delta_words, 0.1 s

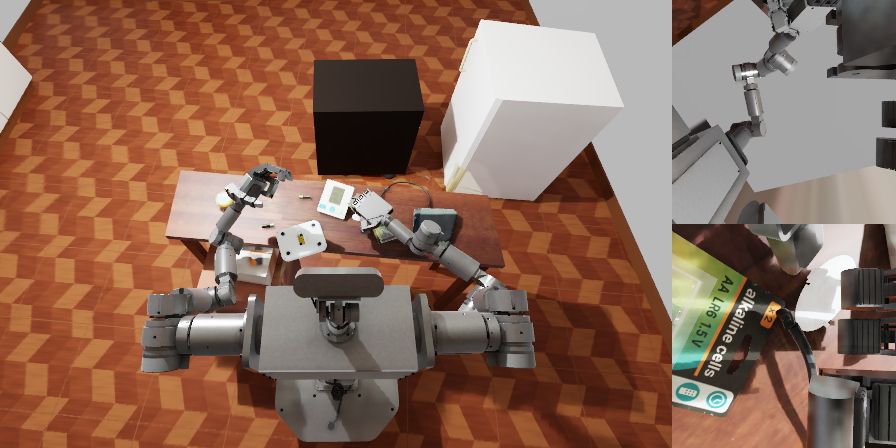R 109 1224 671, -7 99 11, 23 13 -97, 23, tips -60 -74 130, -63 -102 126, -39 -119 126, -6 -90 64. L -213 975 623, 64 -28 -71, 72 -9 69, 89, tips -60 66 140, -78 164 130, -57 192 129, -11 105 33. Camera 1247, 0 89 46, 100 0 0

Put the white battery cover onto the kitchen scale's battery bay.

R right 1 away 2 cw 1 open 1t500500500i500500500m500500500r500500500 L right 0 tipaway 0 open 1t501501500m500500500r500500500
